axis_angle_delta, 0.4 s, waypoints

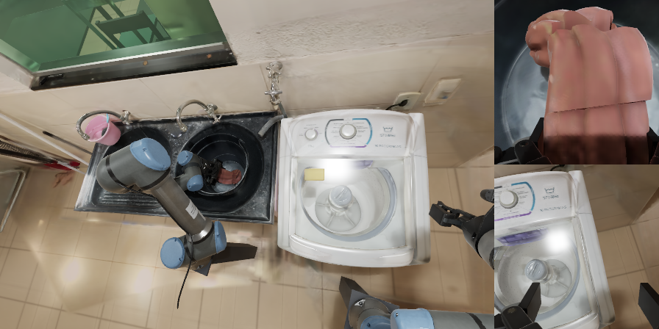R 369 -434 438, 50 2 -87, 0 -100 -2, 87. L 409 457 -137, 4 -24 -97, -100 1 -4, 78. Camera 192 -156 1120, 23 35 -91, 30 -91 -28

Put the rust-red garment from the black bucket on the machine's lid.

right gripper: 8.7
left position: -0.1 -0.2 2.4; rotation: 0.65 0.76 -0.05 0.2; gripper: 3.9
